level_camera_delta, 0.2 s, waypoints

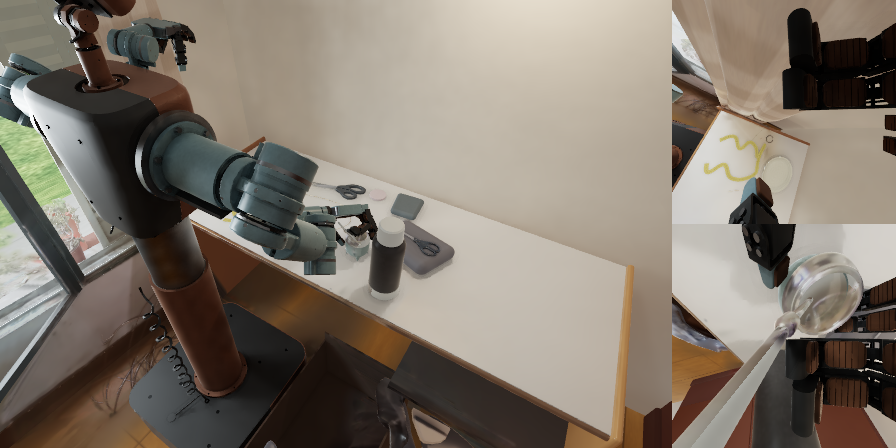R 61 864 887, 13 82 -56, -99 7 -13, 76, tips -71 -63 115, -96 -155 118, -70 -162 116, -14 -82 62, 5 -92 53. L -517 428 1296, -3 100 -2, -25 1 97, 147, tips -81 47 121, -118 210 87, -92 222 82, -12 82 61, 8 92 52. Camera 928, 0 67 75, 100 0 0

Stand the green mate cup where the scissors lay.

R499480499500500500480t500500500i500500500m500500500r500500500 L500500500500500500501i500500500l500500500
